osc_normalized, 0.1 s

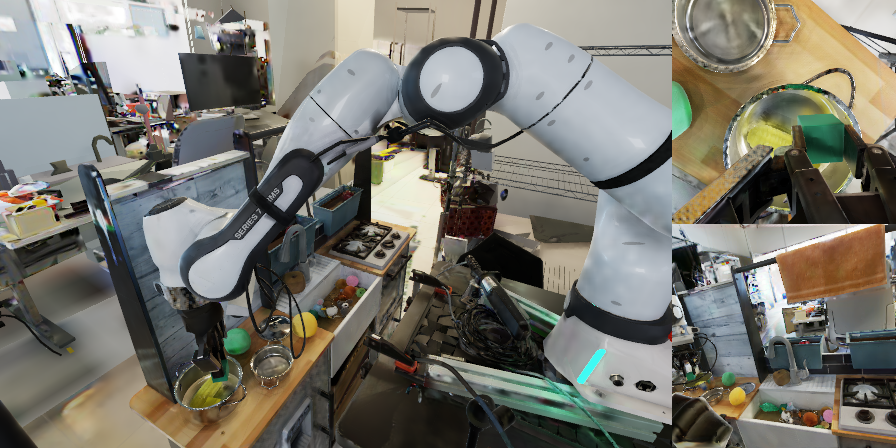R 597 326 118, -12 -3 -99, -65 75 6, 29. Camera 143 604 669, 49 -75 -44, -84 -54 0

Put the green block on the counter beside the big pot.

[-0.071, 0.074, 0.001, -0.004, -0.006, -0.169, 1.00]
